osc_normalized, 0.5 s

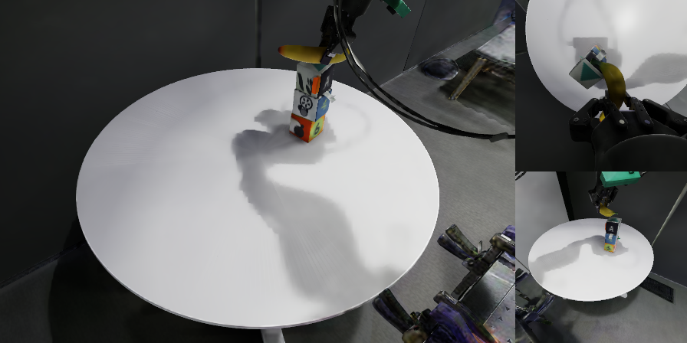R 714 -141 295, 22 23 -95, -85 53 -7, 33. Camera 215 473 679, 55 -45 -70, -64 -77 1

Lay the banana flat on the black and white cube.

[0.156, -0.156, -0.030, 0.004, 0.050, -0.096, 0.99]
